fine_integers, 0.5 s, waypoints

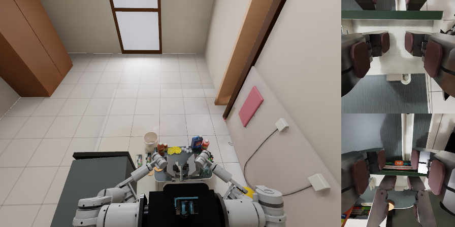R 435 -118 34, 1 29 -96, -100 4 0, 60. L 427 -58 18, -2 -47 -88, -100 5 0, 40. Camera -86 66 1549, 65 -3 -76, -3 -100 2
43456,-11849,3391,-20177,21058,2920,6024,42671,-5757,1808,18984,-19943,4713,4028

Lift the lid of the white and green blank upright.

43512,-10949,4305,-20163,21062,2924,5996,42648,-5727,1800,18994,-19934,4706,4030
